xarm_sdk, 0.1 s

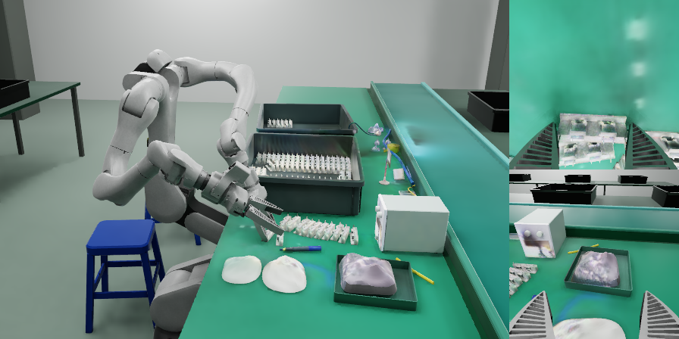R 472 -491 194, 86 7 -50, 9 -100 1, 119. L 423 -219 21, 41 -10 -91, 23 97 0, 92. Camera 534 -1766 818, -10 93 -34, 99 10 0
right.set_servo_cartesian([472.1, -490.9, 194.5, 179.3, -60.1, 5.5])
right.set_gripper_position(843)
left.set_servo_cartesian([422.6, -219.3, 20.6, 179.9, 25.0, 166.6])
left.set_gripper_position(649)

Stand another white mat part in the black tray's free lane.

right.set_servo_cartesian([472.2, -490.8, 194.5, 179.4, -60.2, 5.5])
left.set_servo_cartesian([422.2, -219.3, 23.9, 179.9, 24.9, 166.5])
left.set_gripper_position(616)
